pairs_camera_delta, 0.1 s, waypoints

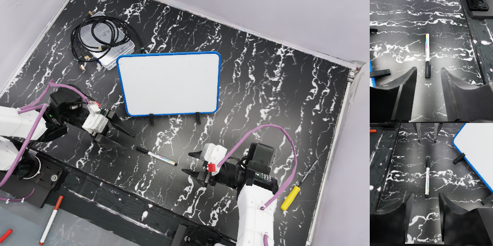R 13 108 701, -90 -30 32, 39 -88 28, 41. L -172 53 756, 90 43 6, -39 87 -31, 40. Camera 822, 1 -30 -95

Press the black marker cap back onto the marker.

R: rotation rx=-0.1 ry=-0.4 rz=+0.1 | L: position x=+2 y=-3 z=-2 rotation rx=+0.9 ry=+0.6 rz=-0.3 grip=+1
